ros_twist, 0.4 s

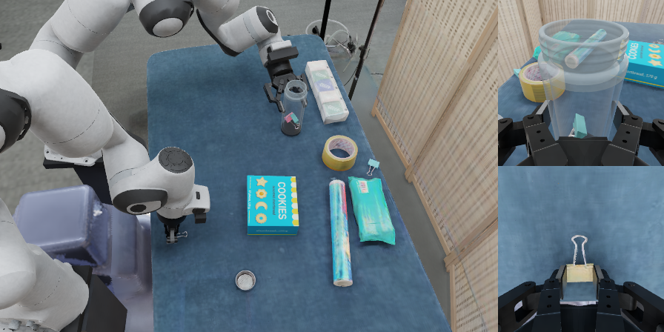R 264 -83 24, -19 -2 -98, 10 -99 0, 29. L 631 293 106, 28 -87 -41, -95 -31 0, 65. Camera 454 -563 999, 3 58 -82, 100 -4 0

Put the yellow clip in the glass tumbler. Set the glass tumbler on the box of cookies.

right_twist: {linear: {x: 0.001, y: -0.001, z: 0.000}, angular: {x: 0.00, y: 0.00, z: -0.01}}
right_gripper: {position: 0.000}
left_twist: {linear: {x: -0.020, y: -0.068, z: 0.091}, angular: {x: 0.01, y: 0.00, z: -0.12}}
left_gripper: {position: 0.025}
